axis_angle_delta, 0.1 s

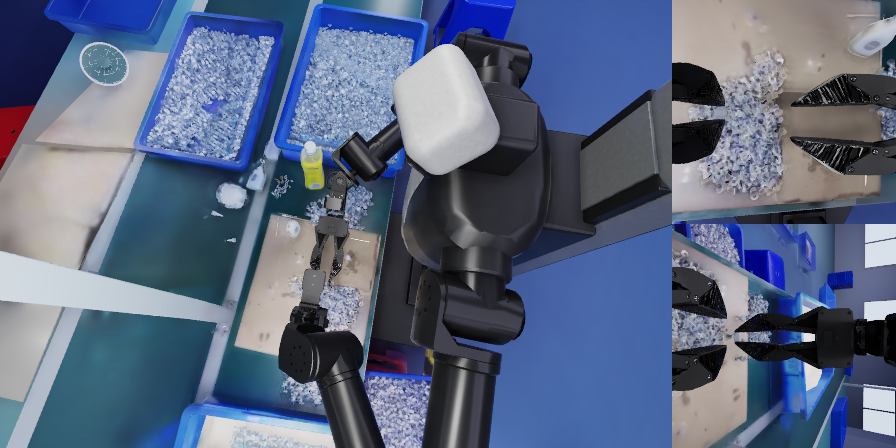R 253 162 126, 1 95 -31, 100 -1 0, 28. L 261 247 93, 0 -29 -96, -100 0 0, 13. Camera 192 299 1047, 6 -30 -95, -98 -19 0

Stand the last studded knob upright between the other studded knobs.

right position: -0.3 -1.1 0.8; rotation: -0.94 0.33 -0.09 0.6; gripper: 2.7
left position: 0.1 1.6 -0.5; rotation: 0.72 0.09 0.69 0.7; gripper: 0.0
